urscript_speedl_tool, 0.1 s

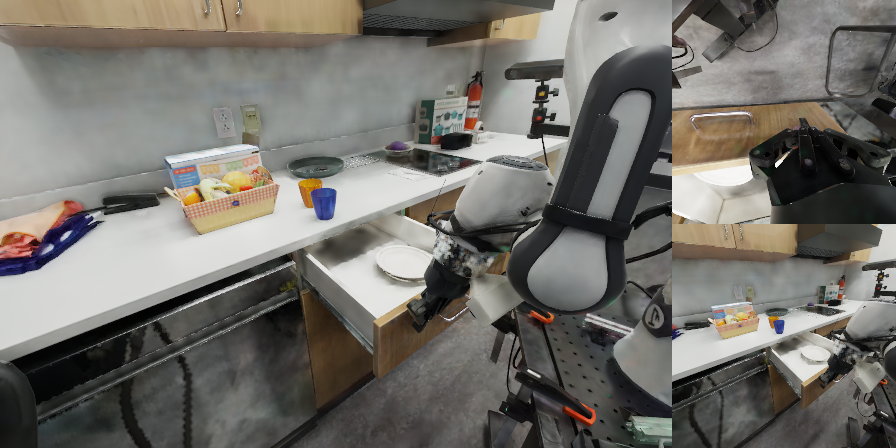R 138 442 404, -28 95 10, -79 -17 -58, 0. Camera 573, -3 46 89, 100 6 0

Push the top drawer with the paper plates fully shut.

speedl(in_tool([-0.099, -0.001, 0.029, -0.02, -0.12, -0.03]), a=5)
rq_move(255)
